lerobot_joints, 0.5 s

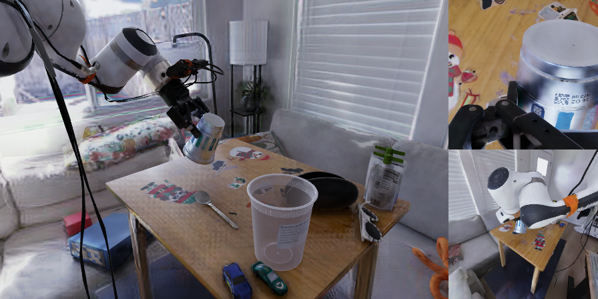R joints 30 21 -2 -88 -42 99 -70, 646 152 125, 23 -64 -74, -94 -34 0, 74. Camera 133 -449 392, 65 66 -38, 71 -71 -3
{"j1.pos": 30.0, "j2.pos": 21.2, "j3.pos": -2.1, "j4.pos": -88.1, "j5.pos": -42.0, "j6.pos": 99.1, "j7.pos": -69.6, "grip.pos": 83}

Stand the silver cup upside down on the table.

{"j1.pos": 38.7, "j2.pos": 29.9, "j3.pos": -5.0, "j4.pos": -88.1, "j5.pos": -59.8, "j6.pos": 90.3, "j7.pos": -58.0, "grip.pos": 83}
